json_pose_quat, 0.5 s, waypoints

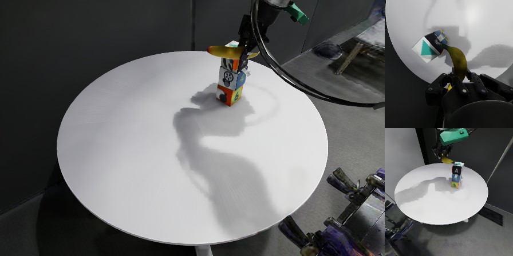R 681 -110 280, 24 23 -94, -89 43 -12, 33. Camera 215 473 679, 55 -45 -70, -64 -77 1
{"arm": {"position": [0.681, -0.110, 0.280], "rotation": [0.166, -0.532, 0.830, 0.032], "gripper": 0.033}}

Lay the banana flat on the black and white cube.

{"arm": {"position": [0.743, -0.165, 0.286], "rotation": [0.114, -0.460, 0.879, 0.050], "gripper": 0.000}}
